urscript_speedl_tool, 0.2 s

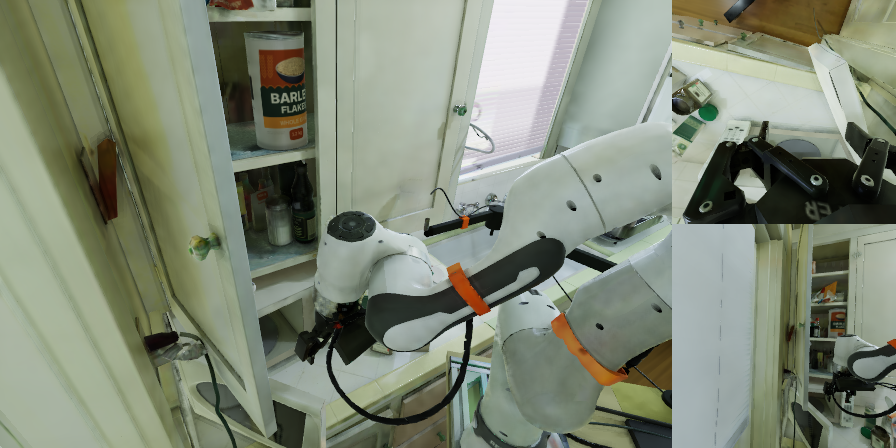R -19 595 489, -12 98 17, -77 2 -64, 85. Camera 940, 0 51 86, 100 0 0

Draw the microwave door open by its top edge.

speedl(in_tool([0.000, 0.000, 0.000, 0.01, 0.01, 0.01]), a=5)
rq_move(2)
